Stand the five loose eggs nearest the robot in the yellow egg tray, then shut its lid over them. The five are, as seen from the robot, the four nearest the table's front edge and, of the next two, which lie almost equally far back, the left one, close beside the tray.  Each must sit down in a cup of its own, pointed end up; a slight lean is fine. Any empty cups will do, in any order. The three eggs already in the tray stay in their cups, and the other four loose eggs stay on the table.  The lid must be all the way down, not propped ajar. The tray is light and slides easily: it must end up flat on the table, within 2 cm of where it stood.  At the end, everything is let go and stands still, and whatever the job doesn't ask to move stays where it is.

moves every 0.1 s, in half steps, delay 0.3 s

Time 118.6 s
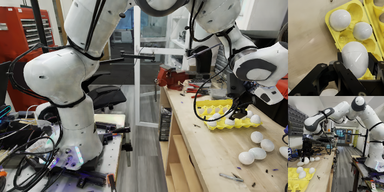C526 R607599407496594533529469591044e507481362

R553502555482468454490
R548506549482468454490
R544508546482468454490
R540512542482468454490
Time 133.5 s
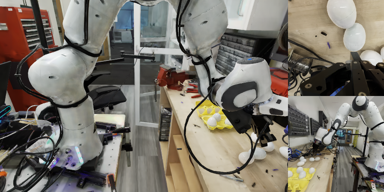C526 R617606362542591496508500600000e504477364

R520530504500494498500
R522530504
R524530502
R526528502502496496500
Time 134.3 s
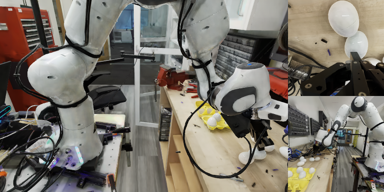C526 R616611362540592497507501600000e505479363

R526512502501496494500
R526510502501496494500
R526510502501496494500
R522512502500496496500
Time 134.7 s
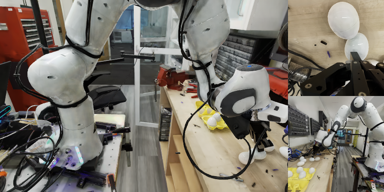C526 R616612362540592497507501600000e506480363

R516510501
R506512501
R498512500
R494512499
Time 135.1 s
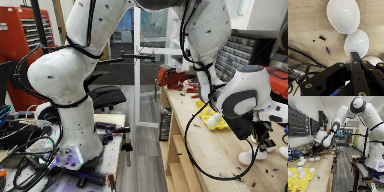C526 R619611362542591497505501600000e507481363

R492512501
R491512507
R493512515
R491512527
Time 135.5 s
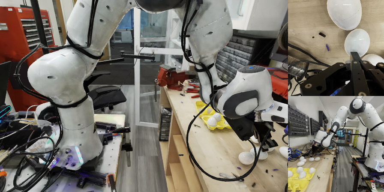C526 R620611363543590497504501600000e508482363

R492512537
R494512544
R494512542
R493512533
R491512527502506502500
R489512515502506504500
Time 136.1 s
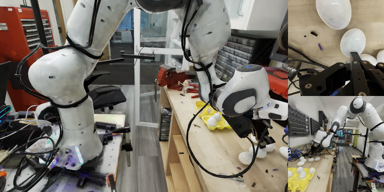C526 R621611369543590499502500600000e508482365

R489512505502506504500
R488494499502506504500
R488476497502506504500
R488460497502506504500
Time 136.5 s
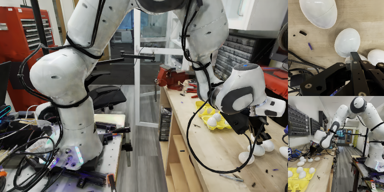C526 R621611372543590499502500600000e508482367

R488444497502506504500
R479444492498500518540
R469450489495494532540
R463458486494488542540
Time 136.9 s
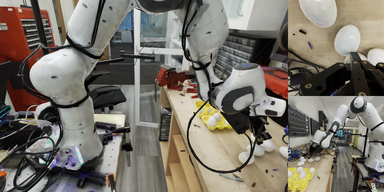C526 R622610371543590499502501600001e507481366

R463462484494484546540
R463470486494482548540
R465474491494480548533
R469480493496480548523
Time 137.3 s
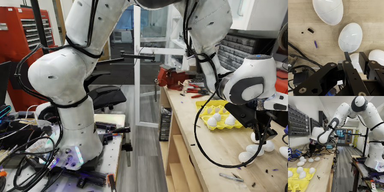C526 R618606368525597496495506600036e506480364

R472488495497480548514
R476496496497480548500
R480502496497480548500
R482504496497480548500
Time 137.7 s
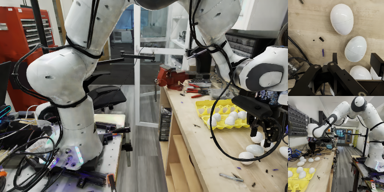C526 R614604365505600492484509598064e507482363

R484504497496480546500
R488504497494482544500
R490502497494482540500
R494500497493484533500
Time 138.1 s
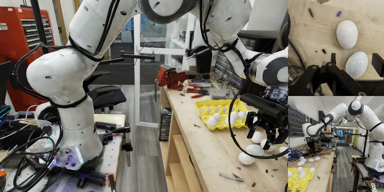C526 R609605363482598489471506596064e513489363

R496500496493486531500
R495498493491486529500
R495496491491486529500
R499492494492488521500
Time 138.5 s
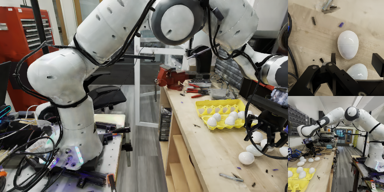C526 R607608362465593485463501593064e519501364

R504488498495492514500
R504484500495496508500
R502478500496498504500
R500476500
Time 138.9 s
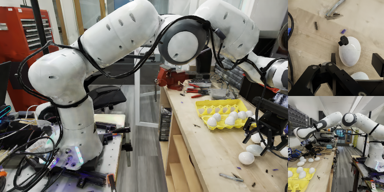C526 R606610360456588481457499590064e523511366

R498474502
R498478502
R498486502
R496494500
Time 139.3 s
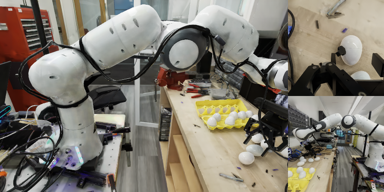C526 R606609360455587480457499590064e524514367

R496500498
R496500498
R496500498
hold
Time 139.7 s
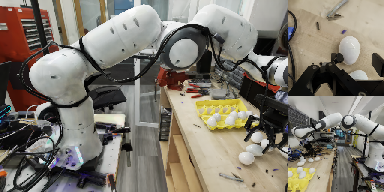C526 R607607361455587478457500590064e524514368

hold
hold
hold
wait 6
R494518497
